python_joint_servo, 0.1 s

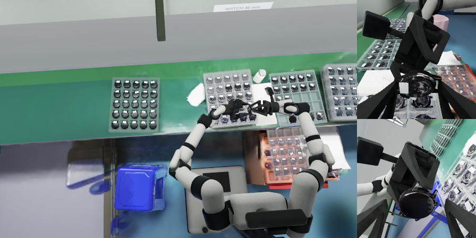R joints -23 40 -19 -80 55 53 -81, 466 -130 169, 1 100 0, 45 0 -89, 69. L joints -22 25 -39 -90 26 -3 -55, 465 -105 170, -2 -99 -14, -100 2 0, 50. Camera 147 284 1391, 23 -2 -97, -8 -100 0
right.servo_j([-0.405, 0.705, -0.330, -1.388, 0.958, 0.927, -1.414])
right.gripper.move(0.069)
left.servo_j([-0.383, 0.428, -0.683, -1.563, 0.445, -0.051, -0.952])
left.gripper.move(0.050)

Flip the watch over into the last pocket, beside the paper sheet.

right.servo_j([-0.403, 0.707, -0.330, -1.393, 0.965, 0.935, -1.409])
right.gripper.move(0.070)
left.gripper.move(0.037)
